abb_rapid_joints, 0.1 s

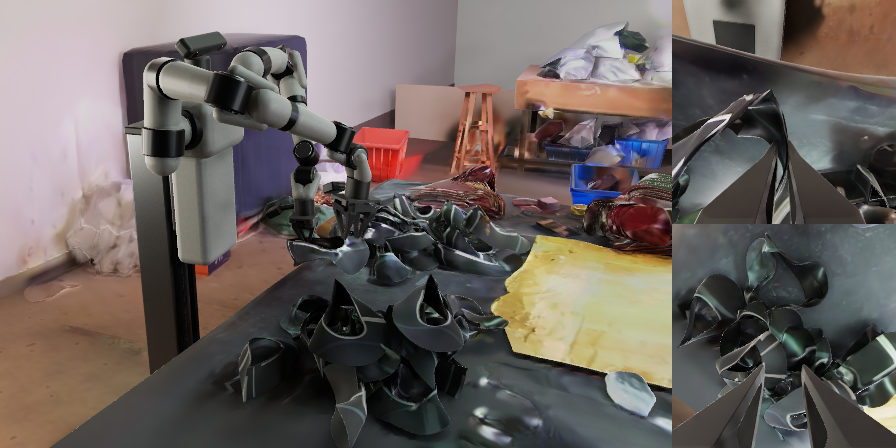R joints -91 27 -91 -97 3 4 -74, 381 -19 256, -9 -13 -99, 55 82 -16, 35. L joints -59 88 -106 -128 -78 -19 -38, 156 249 104, 4 1 -100, -11 99 1, 8. Camera 924 -1587 887, -33 88 -34, 94 35 0
T_ROB_R: MoveAbsJ [-90.6,26.9,-91.3,-96.6,2.6,3.8,-73.6], vmax, fine, tool0;
T_ROB_R: g_MoveTo 34.7;
T_ROB_L: MoveAbsJ [-58.7,87.6,-106.0,-127.9,-77.6,-19.2,-37.5], vmax, fine, tool0;
T_ROB_L: g_MoveTo 8.1;

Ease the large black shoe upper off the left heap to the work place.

T_ROB_R: g_MoveTo 35.7;
T_ROB_L: MoveAbsJ [-54.1,78.9,-107.1,-120.5,-78.8,-13.4,-35.8], vmax, fine, tool0;
T_ROB_L: g_MoveTo 0.0;
